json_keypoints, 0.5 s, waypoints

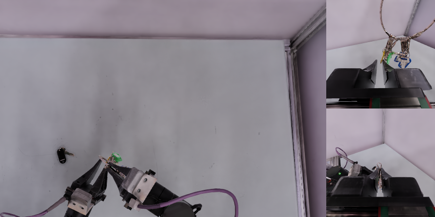R 334 -27 297, 52 85 -2, 85 -52 -1, 7. L 346 19 141, 91 -40 12, -40 -92 1, 15. Camera 322 -140 1016, 20 0 -98, 2 -100 0
{"right": {"points": [271.2, -129.4, 299.3, 322.3, -20.0, 297.1, 345.1, -34.0, 296.9]}, "left": {"points": [237.3, 67.1, 126.7, 339.3, 3.0, 140.9, 353.6, 35.4, 140.7]}}

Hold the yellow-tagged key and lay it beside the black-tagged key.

{"right": {"points": [271.3, -129.4, 299.4, 324.3, -21.1, 297.3, 343.6, -32.9, 297.1]}, "left": {"points": [238.9, 64.2, 130.6, 340.6, -0.1, 145.8, 355.2, 32.8, 145.4]}}
